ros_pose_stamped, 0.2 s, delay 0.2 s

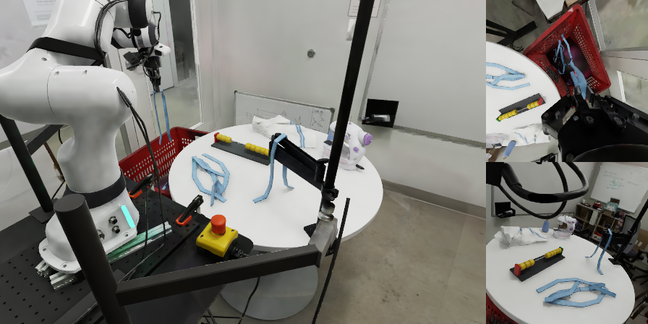R 620 474 260, 7 5 -100, 42 91 7, 19. Camera -259 -560 687, 71 45 -54, 53 -85 0
pose: {position: {x: 0.6197, y: 0.4737, z: 0.2600}, orientation: {x: 0.215, y: 0.976, z: 0.032, w: 0.030}}
gripper: {position: 0.0193}

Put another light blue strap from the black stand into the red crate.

pose: {position: {x: 0.6197, y: 0.4732, z: 0.2600}, orientation: {x: 0.215, y: 0.976, z: 0.033, w: 0.030}}
gripper: {position: 0.0560}
